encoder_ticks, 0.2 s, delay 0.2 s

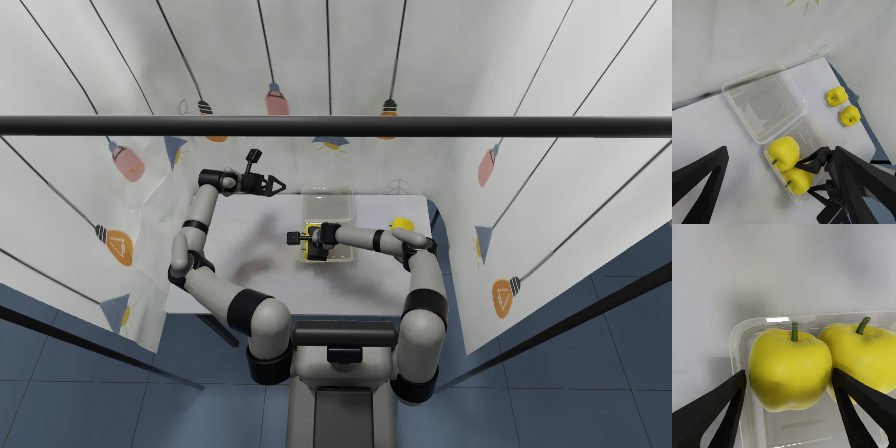R joints -61 6 -82 -79 28 47 -26, 435 112 65, 13 27 -95, 99 3 15, 73. L joints -55 49 -38 -71 66 50 -46, 572 238 256, 37 -71 -60, -49 -70 52, 88. Camera -157 3 1252, 51 2 -86, 3 -100 -1
1351,2119,1113,1150,2362,2582,1754,73,1418,2606,1611,1243,2799,2618,1523,88

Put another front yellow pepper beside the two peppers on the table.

1356,2114,1110,1156,2357,2584,1753,22,1418,2606,1611,1243,2799,2618,1523,90
